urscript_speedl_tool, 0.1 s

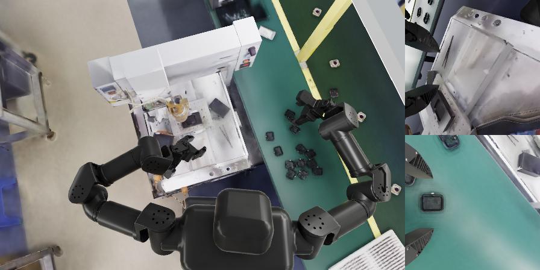R 425 1229 359, -37 91 20, 49 1 87, 84. L -26 1183 201, 42 83 38, -74 7 66, 60. Camera 1267, -1 98 20, 100 1 0

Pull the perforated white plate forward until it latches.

speedl(in_tool([0.000, 0.000, 0.000, 0.00, 0.00, 0.00]), a=5) # right
rq_move(27) # right
speedl(in_tool([0.209, -0.028, -0.104, -0.06, 0.51, 0.16]), a=5) # left
rq_move(92) # left
